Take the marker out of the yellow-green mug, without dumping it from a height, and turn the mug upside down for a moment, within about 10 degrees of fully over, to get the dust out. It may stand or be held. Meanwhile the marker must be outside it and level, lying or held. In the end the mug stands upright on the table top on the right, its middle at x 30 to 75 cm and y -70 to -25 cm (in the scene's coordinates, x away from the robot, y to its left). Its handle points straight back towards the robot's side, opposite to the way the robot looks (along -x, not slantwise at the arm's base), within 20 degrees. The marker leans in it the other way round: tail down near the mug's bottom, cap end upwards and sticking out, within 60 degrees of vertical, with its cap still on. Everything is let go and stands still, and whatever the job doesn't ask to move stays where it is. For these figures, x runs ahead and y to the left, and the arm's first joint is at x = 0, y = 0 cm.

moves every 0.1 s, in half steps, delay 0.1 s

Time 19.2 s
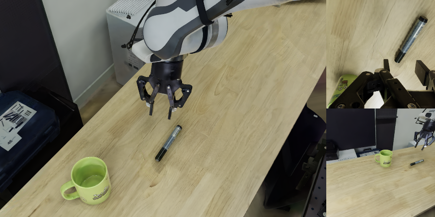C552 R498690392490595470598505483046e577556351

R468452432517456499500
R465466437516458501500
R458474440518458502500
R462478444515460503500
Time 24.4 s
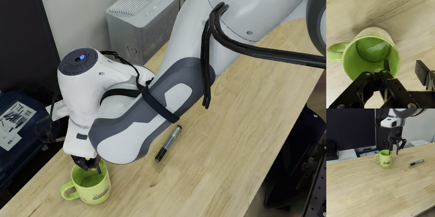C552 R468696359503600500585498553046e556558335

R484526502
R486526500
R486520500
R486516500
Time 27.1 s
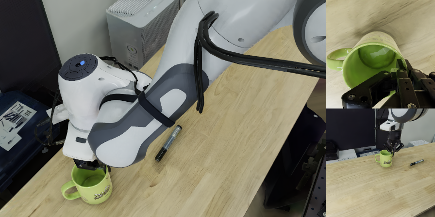C552 R467699359504600496587498549006e555562337

R505376510451516480494
R505378510448516481494
R507386507444516483494
R507394504442516486494
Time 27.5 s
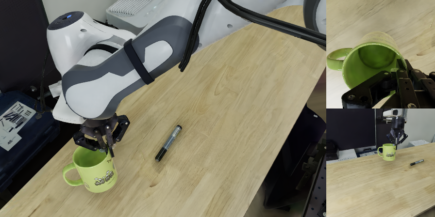C552 R470686362514597479591495541006e558561340

R505404503439516487494
R506408506437518490494
R507410507436518492494
R510408511434518495494
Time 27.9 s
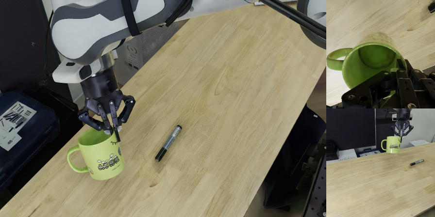C552 R475674364521587456595493531006e559566345

R513406513435518498494
R514404516433520500494
R517404518435520501494
R520402518435522501494
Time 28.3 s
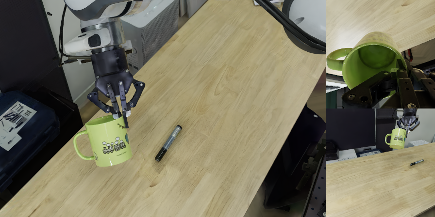C552 R480665367520572433597494523006e560575352

R523402520434522502494
R526402522434522502494
R531402525435524505494
R535404527434524507494
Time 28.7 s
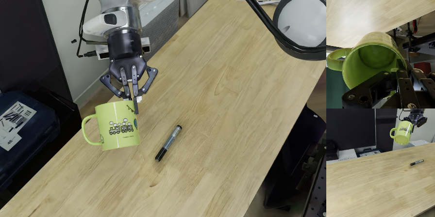C552 R486657370515551415599494514006e563586359

R540402531435524508494
R544400531434524510494
R548400533435524512494
R552400534436522514494
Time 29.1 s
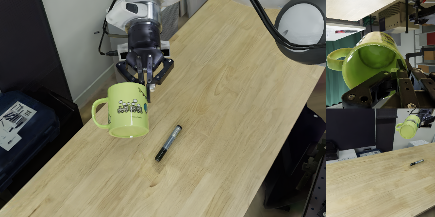C552 R493650373504527404600494503006e568596364

R555400533437522516494
R558398533436522518494
R561398530435522520494
R565396528435522520494
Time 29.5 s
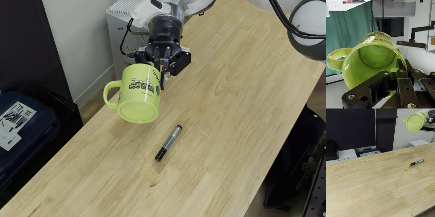C552 R501643378490498400599494490006e579601370

R570396529435520522494
R571394527435520522494
R572394528436522525494
R572396528438522526494
